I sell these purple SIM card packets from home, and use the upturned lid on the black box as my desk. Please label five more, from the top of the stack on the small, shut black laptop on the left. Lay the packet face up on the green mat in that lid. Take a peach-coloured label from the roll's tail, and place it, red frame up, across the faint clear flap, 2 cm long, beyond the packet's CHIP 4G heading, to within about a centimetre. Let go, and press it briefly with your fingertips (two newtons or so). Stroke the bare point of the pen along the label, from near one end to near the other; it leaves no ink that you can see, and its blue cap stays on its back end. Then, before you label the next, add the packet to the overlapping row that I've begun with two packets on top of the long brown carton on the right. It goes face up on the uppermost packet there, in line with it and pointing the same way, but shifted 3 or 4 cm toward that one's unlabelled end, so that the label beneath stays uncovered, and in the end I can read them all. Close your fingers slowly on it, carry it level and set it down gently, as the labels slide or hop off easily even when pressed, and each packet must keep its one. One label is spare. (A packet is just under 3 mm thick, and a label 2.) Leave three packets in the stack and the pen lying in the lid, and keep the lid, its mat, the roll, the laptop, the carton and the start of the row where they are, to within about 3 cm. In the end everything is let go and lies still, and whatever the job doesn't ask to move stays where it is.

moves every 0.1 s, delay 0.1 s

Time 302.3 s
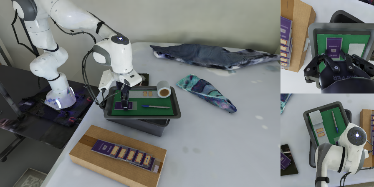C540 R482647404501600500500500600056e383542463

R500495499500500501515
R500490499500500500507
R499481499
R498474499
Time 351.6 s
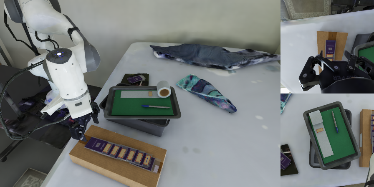C540 R449637356506600500533498594087e380544454

R479474502500503506500
R486487499500503506500
R489493497500503506500
R489494496500503506500
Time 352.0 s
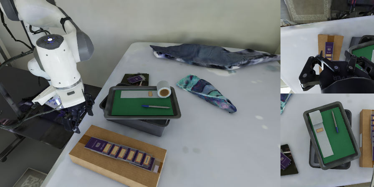C540 R445630358505600500533498595087e375542457

R490494496499503506500
R493493495499503504500
R496494496499502503500
R499496497
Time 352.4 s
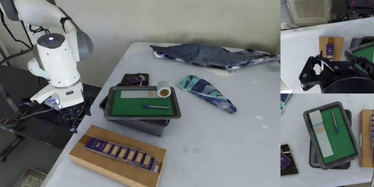C540 R442629357501600500535500594087e375542457

hold
R502501499
R501502500
hold
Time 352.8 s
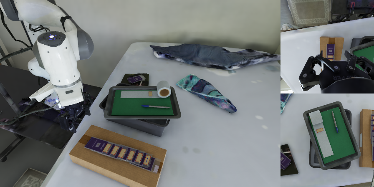C540 R442628357500600500535501594087e376542457

hold
hold
hold
hold
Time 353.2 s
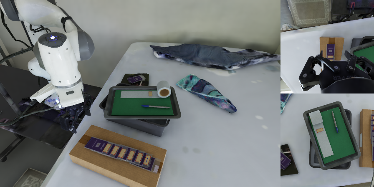C540 R442628357499600500535501594087e376542456

hold
hold
hold
hold
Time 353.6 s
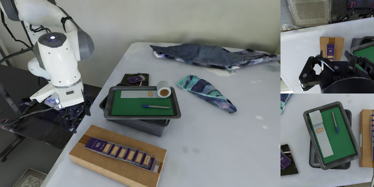C540 R442628357499600500535501594087e376542456

hold
hold
hold
hold
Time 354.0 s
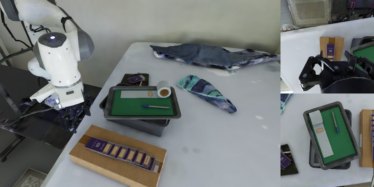C540 R442628357499600500535501594087e376542456

hold
hold
hold
hold
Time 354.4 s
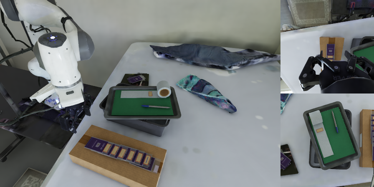C540 R442628357499600500535501594087e376542456

done
